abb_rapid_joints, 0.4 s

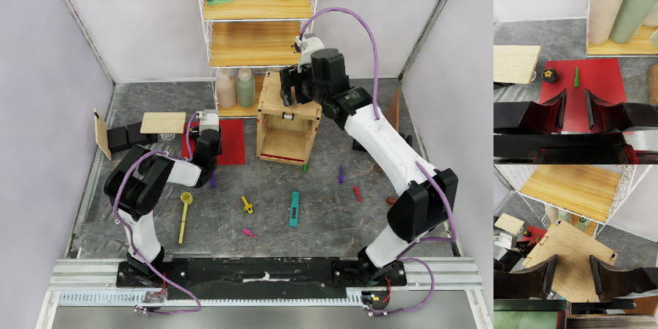R joints 25 94 91 -25 3 0, 436 -99 289, 82 36 -45, 40 -92 0, 70. L joints -29 107 43 39 -32 -8, 434 167 52, 93 10 -35, 8 -99 -8, 35. Camera -189 12 955, 50 2 -87, 0 -100 -3
T_ROB_R: MoveAbsJ [24.6,93.8,91.3,-25.4,2.7,0.0], vmax, fine, tool0;
T_ROB_R: g_MoveTo 69.6;
T_ROB_L: MoveAbsJ [-28.6,106.9,43.2,38.9,-32.3,-8.2], vmax, fine, tool0;
T_ROB_L: g_MoveTo 35.3;

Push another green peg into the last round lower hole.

T_ROB_R: MoveAbsJ [24.5,94.5,91.6,-27.6,2.1,0.0], vmax, fine, tool0;
T_ROB_R: g_MoveTo 70.0;
T_ROB_L: MoveAbsJ [-25.9,107.5,45.4,40.2,-27.7,-9.5], vmax, fine, tool0;
T_ROB_L: g_MoveTo 35.8;
